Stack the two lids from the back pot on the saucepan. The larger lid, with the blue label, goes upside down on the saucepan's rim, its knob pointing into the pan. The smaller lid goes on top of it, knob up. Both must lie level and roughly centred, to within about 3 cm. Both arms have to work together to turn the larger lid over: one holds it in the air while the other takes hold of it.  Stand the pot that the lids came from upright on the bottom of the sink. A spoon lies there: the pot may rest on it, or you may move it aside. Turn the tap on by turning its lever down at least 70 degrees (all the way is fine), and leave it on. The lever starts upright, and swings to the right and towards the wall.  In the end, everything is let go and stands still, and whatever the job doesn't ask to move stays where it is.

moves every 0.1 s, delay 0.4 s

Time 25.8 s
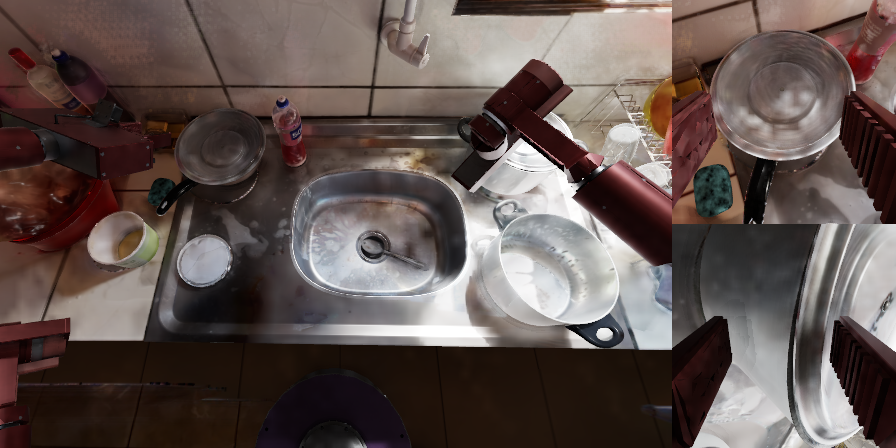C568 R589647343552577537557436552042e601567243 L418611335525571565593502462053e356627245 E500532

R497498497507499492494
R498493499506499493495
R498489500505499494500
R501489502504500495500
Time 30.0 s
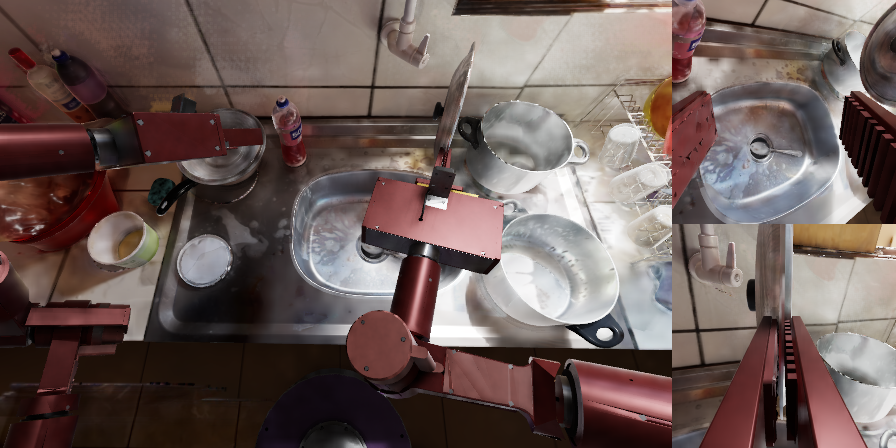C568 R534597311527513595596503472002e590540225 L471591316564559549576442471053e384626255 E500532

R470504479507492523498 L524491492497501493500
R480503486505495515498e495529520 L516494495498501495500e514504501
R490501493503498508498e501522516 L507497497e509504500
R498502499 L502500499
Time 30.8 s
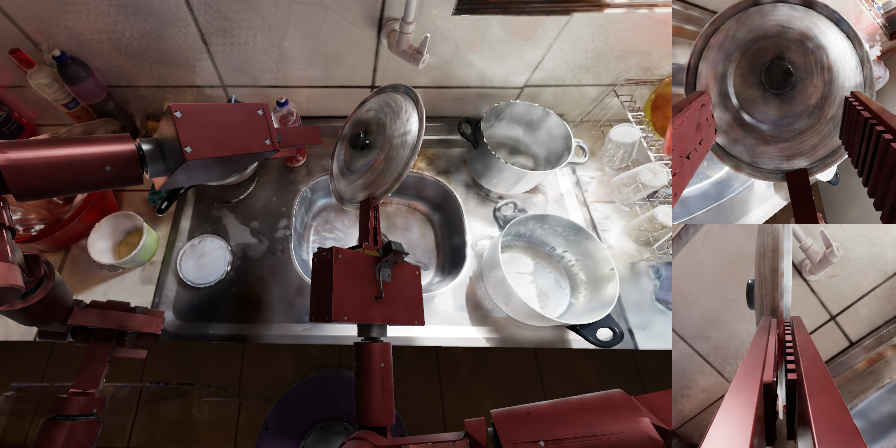C568 R511599296502498600578563500002e585554236 L489583309575548544562425476053e397629256 E500532

L510506508
L519512515
L527517521
L530520521
L530521518
L525518511500500500490
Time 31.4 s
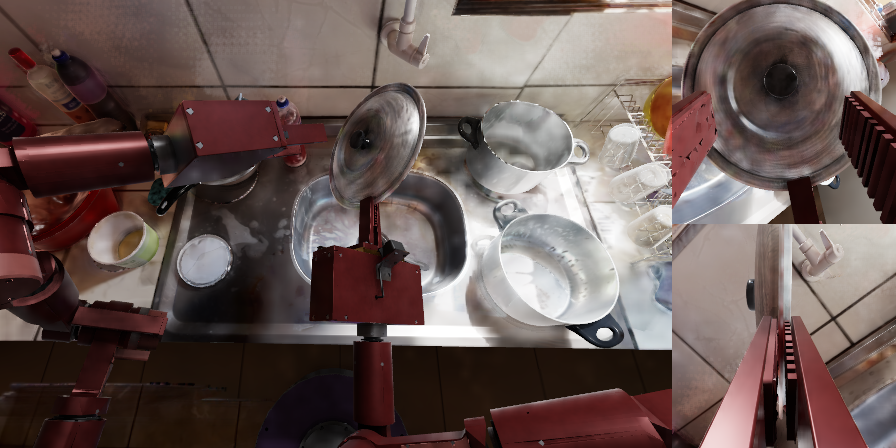C568 R511599296502498600577564500002e585554236 L493585313575548545562425477053e399630256 E500532

L519514505500500500490
L511508502500500500471
L505504501500500501474
L502502500500500500472
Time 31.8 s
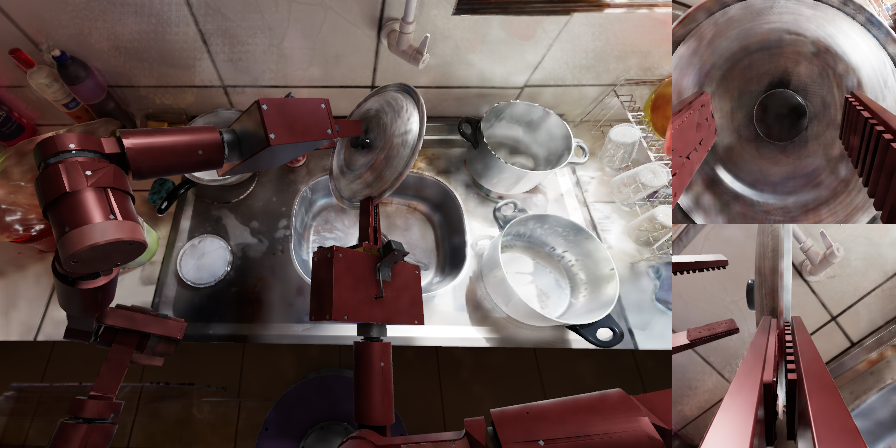C568 R511599296502498600577564500002e585554236 L506594320575548545562425477047e404632255 E500532

L500500500500500500473
L500500500500500500473
hold
hold
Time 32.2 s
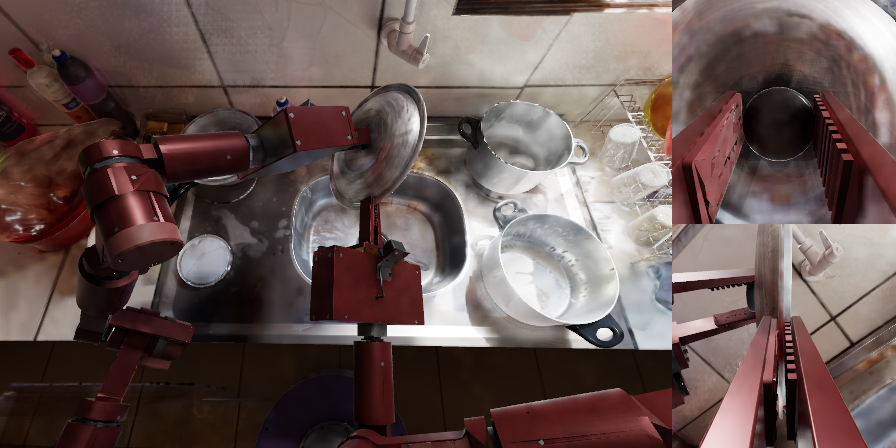C568 R511599296502498600577564500002e585554236 L509596320575548545562425477028e407633255 E500532

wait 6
R500500500500500500514
R500500500500500500506
hold
hold
hold
hold
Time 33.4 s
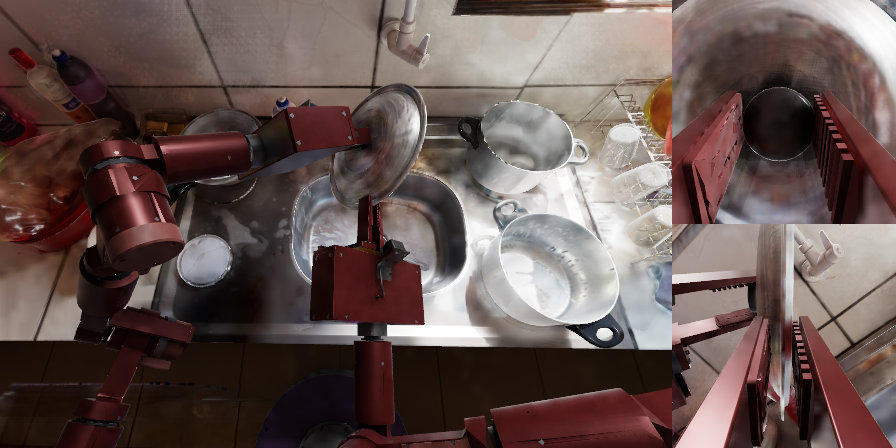C568 R511599296502498600577564500009e585554236 L509596320575548545562425477028e407633255 E500532

hold
R500500498500500500520
R500499497500500500520
R502499491499500499511e507512508
R504500484498500498505e508514509
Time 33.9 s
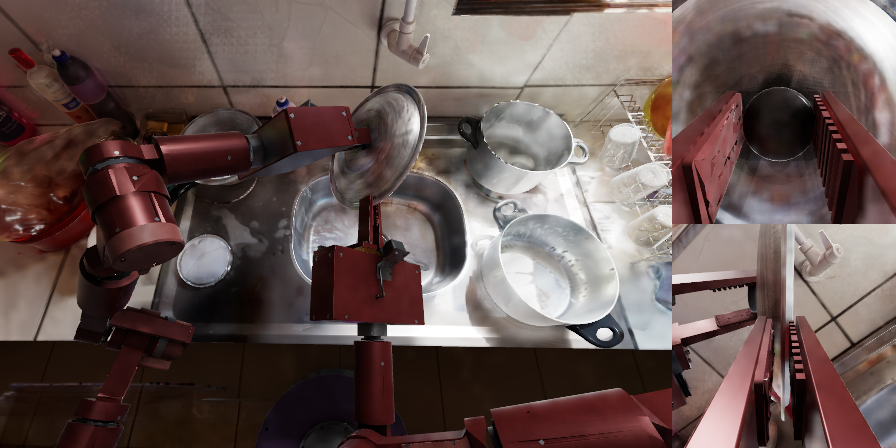C568 R511599296502498600577564500006e586554236 L509596320575548545562425477028e407633255 E500532

R519502495492502496500 L490500501500500504490
R531503506487503492500 L480500501500500507490e485486504
R545502521482504490500 L461499501500500512490e478477506
R554504531479505488500 L444500503499499518490
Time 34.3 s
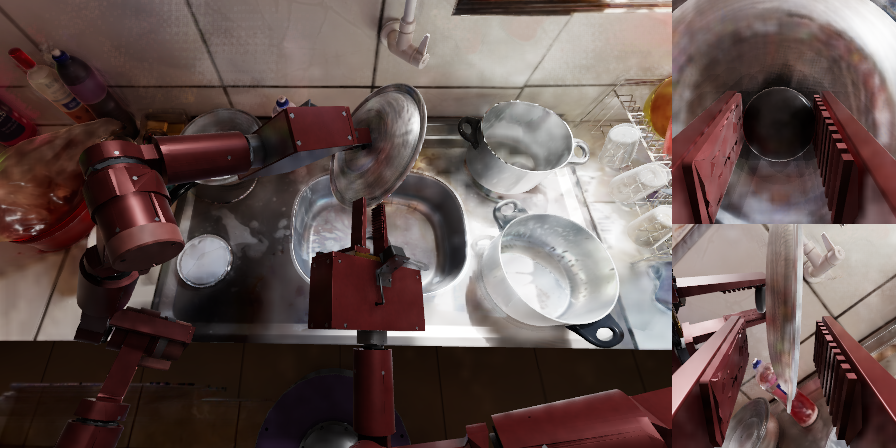C568 R511598293502498600577564500030e588555237 L509596320575548545562425477028e406632255 E500532

R559503535479506488500 L436499504499499520490
R558503535479506487500 L434498504499500521490
R558504535479504487500 L434501507499499520490
R557504535479501488500 L437502509500499519490
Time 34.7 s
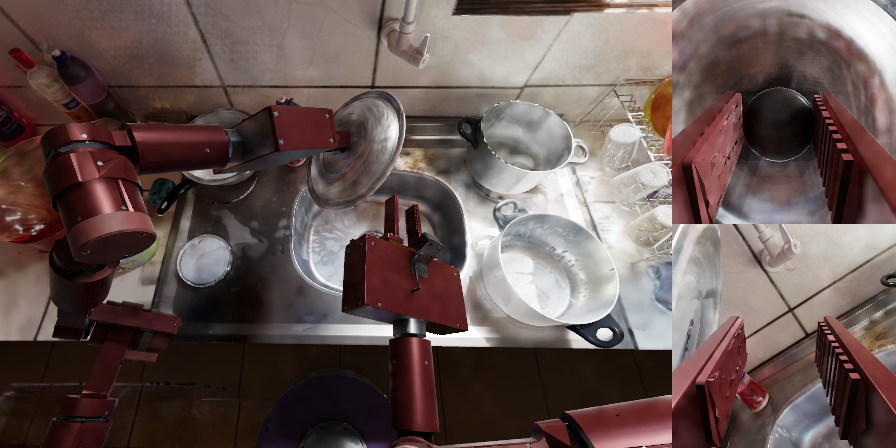C568 R526601297508520598585550483031e604554235 L497597320567559544572435476028e401626257 E500532

R556504534481497489500e537503484 L440508515499499518490
R554504533482493490500e534505485 L444511520499499517490e489487499
R552503532484487491507 L449518527499499514490e493494499
R551504531485483493507 L454522533499499512490
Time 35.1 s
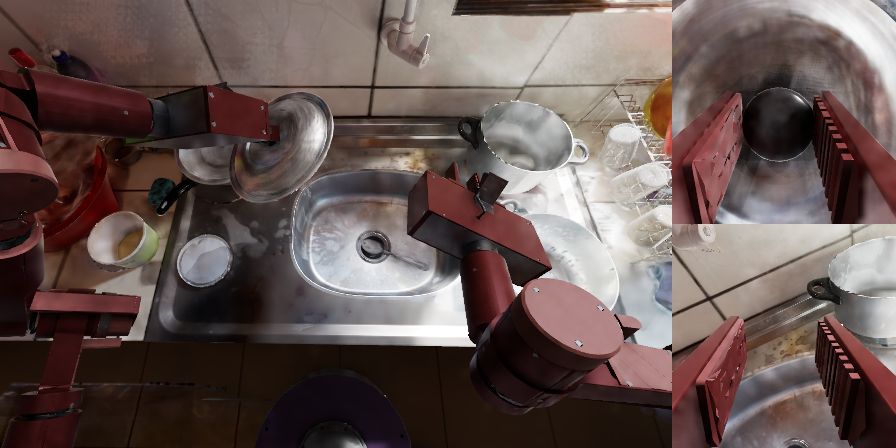C568 R550603311520548585591524465031e624554228 L470598324546577545589460477028e391614258 E500532

R550505529486478495510 L456527538499499511490
R547504529487473496509 L458529541500500510490
R547504529488470498511 L463532540500500509490
R544505526488469499509 L469533536499499508490
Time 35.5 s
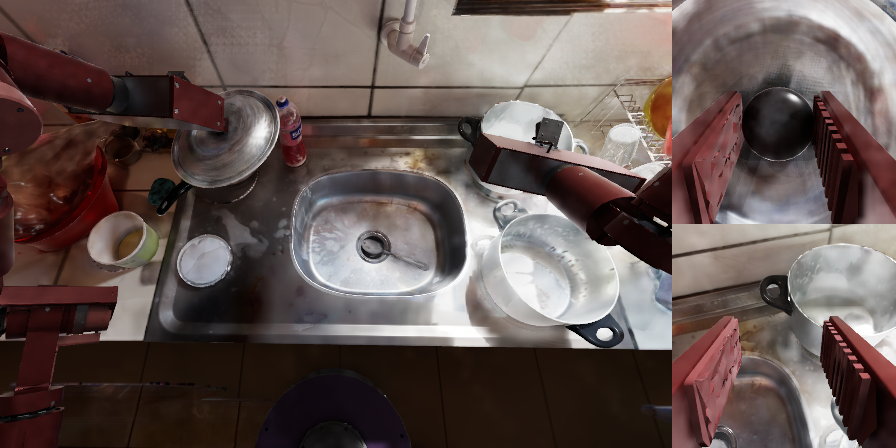C568 R573604324516566573598500478037e638558221 L448604335527586544596482477028e386609258 E500532

R527504516492482501500 L483520520499499505490
R523504514493482501509 L494521514
R531502520491472500508 L497532517500500502490
R525502517492480501500 L498531513
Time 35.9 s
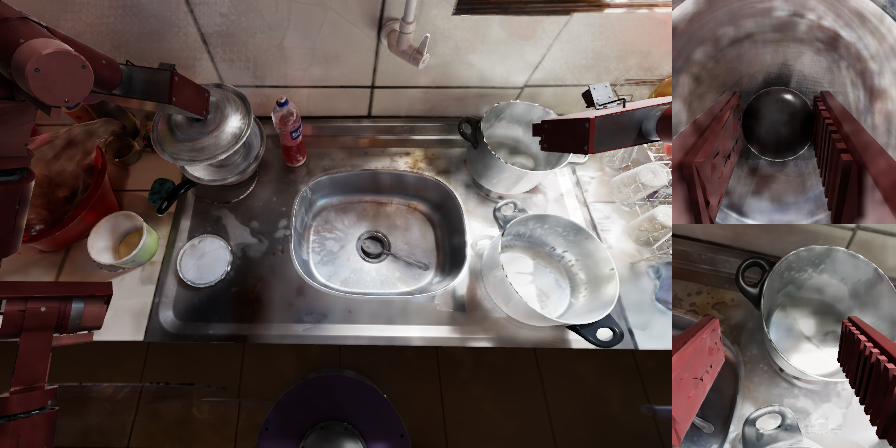C568 R596606337488581558596493529054e649568219 L429619355512589544597498478028e385608258 E500532

R511503509495488501500 L502521507
R505501505498495500500 L502509503
L500503501
hold
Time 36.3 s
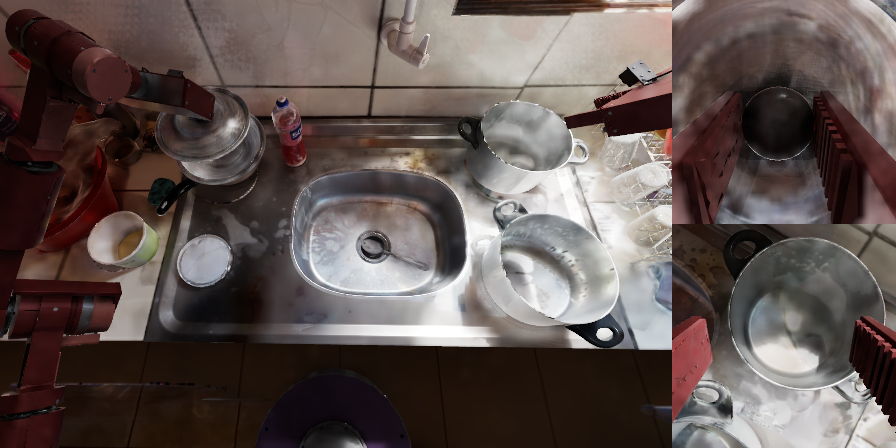C568 R608608342473587542583499556063e645573225 L428630361509589544598501478028e386611258 E500532

hold
hold
R497505499 L500506500
R495510498 L501511501
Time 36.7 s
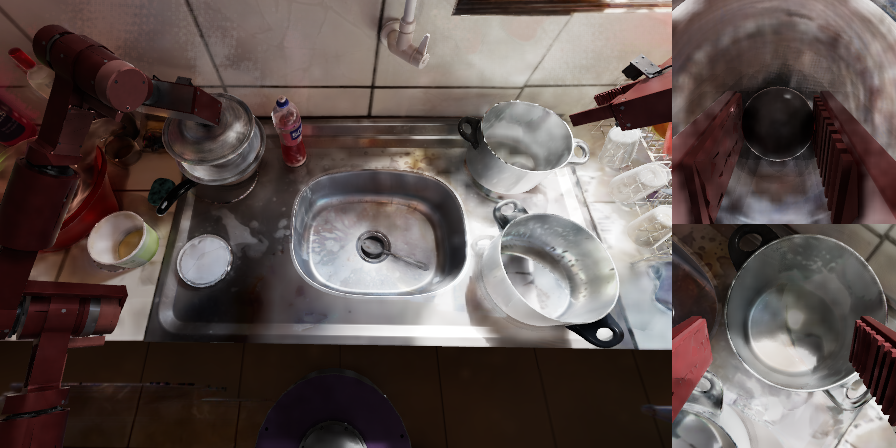C568 R609607343471587539580500561063e640573229 L428632361509589544598501478028e386613258 E500532

R490520496 L501523502
R485529495 L501531502499500500490
R483534493499500500494 L501531501
R483535493498499500494 L501526501499500501490
R483535493499499500495 L500517501
